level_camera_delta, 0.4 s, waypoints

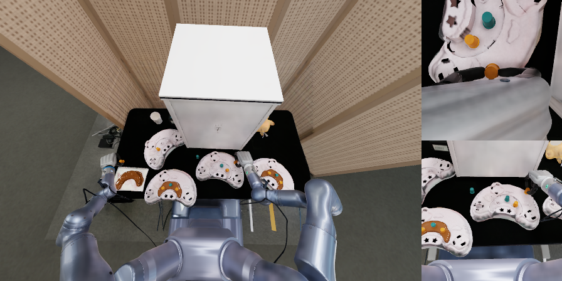R 180 816 177, -33 93 -13, -3 12 99, 17, tips 6 102 105, -7 121 136, -14 88 86, -30 82 72, -47 87 67. L -618 884 194, 13 98 11, -63 0 78, 33, tips -14 105 115, -4 132 140, 8 84 88, 24 83 75, 41 91 65. Camera 901, 2 93 37, 100 -2 0

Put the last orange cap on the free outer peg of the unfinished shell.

R398500470499461501483t500500500i500500500l500500500 L500500500500500500507t500500499
